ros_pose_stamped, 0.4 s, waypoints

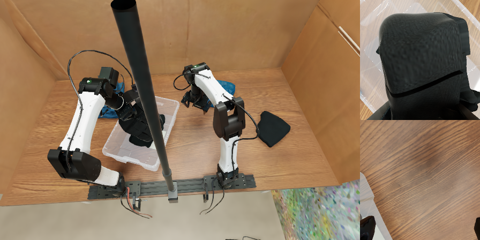R 338 -143 165, -5 -4 -100, -54 -84 6, 91. L 274 152 265, 21 -34 -92, -88 -48 -2, 50. Camera -189 -31 926, 52 -3 -85, -7 -100 -1
right_pose: {position: {x: 0.3380, y: -0.1432, z: 0.1653}, orientation: {x: 0.959, y: -0.282, z: -0.020, w: 0.027}}
right_gripper: {position: 0.0911}
left_pose: {position: {x: 0.2743, y: 0.1522, z: 0.2646}, orientation: {x: 0.842, y: -0.500, z: 0.178, w: 0.093}}
left_gripper: {position: 0.0500}

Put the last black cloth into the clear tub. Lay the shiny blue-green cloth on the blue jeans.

right_pose: {position: {x: 0.3354, y: -0.2111, z: 0.1499}, orientation: {x: 0.955, y: -0.283, z: -0.040, w: 0.078}}
right_gripper: {position: 0.0916}
left_pose: {position: {x: 0.2819, y: 0.1563, z: 0.1842}, orientation: {x: 0.818, y: -0.566, z: 0.055, w: 0.088}}
left_gripper: {position: 0.0100}
